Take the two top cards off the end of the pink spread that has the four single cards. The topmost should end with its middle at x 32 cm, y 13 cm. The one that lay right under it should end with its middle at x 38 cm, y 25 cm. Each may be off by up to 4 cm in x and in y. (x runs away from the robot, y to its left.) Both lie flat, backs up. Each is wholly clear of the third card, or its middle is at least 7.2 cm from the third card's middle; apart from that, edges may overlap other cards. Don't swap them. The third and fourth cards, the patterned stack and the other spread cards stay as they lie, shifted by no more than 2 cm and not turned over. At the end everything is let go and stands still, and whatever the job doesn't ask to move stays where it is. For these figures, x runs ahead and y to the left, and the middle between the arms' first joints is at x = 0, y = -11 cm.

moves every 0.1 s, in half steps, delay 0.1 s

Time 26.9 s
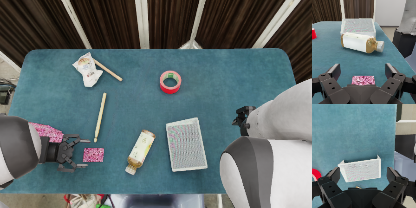C568 R559636278501600502497502400085e555553158 L434693274596529504505497400078e428570254

L476476508483478522500
L486484506489486515500
L500492500
L503504497
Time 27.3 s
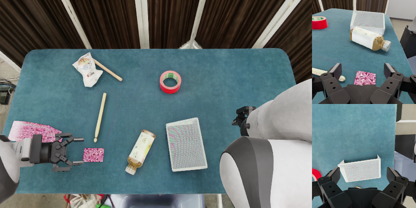C568 R559636278501600502497502400085e555553158 L432690275591539511515491402078e428562245

hold
L497496503
L499498501
hold
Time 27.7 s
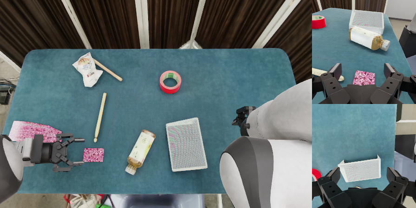C568 R559636278501600502497502400085e555553158 L432690275592539510515491401078e429561244

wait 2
L486494504492490509500
L471490509484480518500
L464484510483474525500
L471488506483476522500
L469498507481476524500
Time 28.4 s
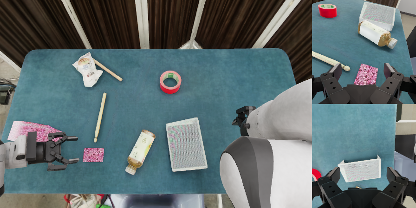C568 R559636278501600502497502400085e555553158 L425688277583553519533483407078e427554232

L468500509481476524500
L466498507481476524500
L466500505481476524500
L465504506481478524500
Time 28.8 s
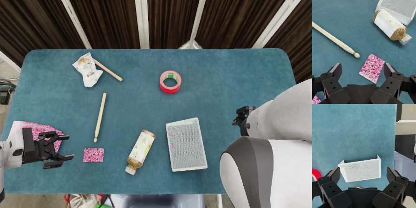C568 R559636278501600502497502400085e555553158 L417688279568569524552478418078e421548215

L466504507481478524500
L466506507481476524500
L466506507481476524500
L468506506481476524500
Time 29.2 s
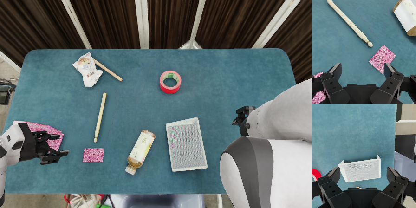C568 R559636278501600502497502400085e555553158 L409689282551582525569478431078e416547204

L466506507480478522500
L466508507481478524500
L466512505481476524500
L465516503480476525500
